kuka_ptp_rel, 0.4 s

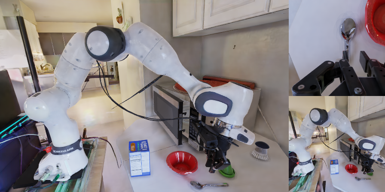R joints -15 37 -4 -96 2 122 -12, 595 -196 102, -19 6 -98, 10 99 4, 27. Camera 279 -616 551, 14 95 -28, 99 -16 -5

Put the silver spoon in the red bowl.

PTP_REL {A1 -0.39, A2 -0.05, A3 0.47, A4 0.00, A5 -0.29, A6 -0.01, A7 0.36}
GRIP(26.1)
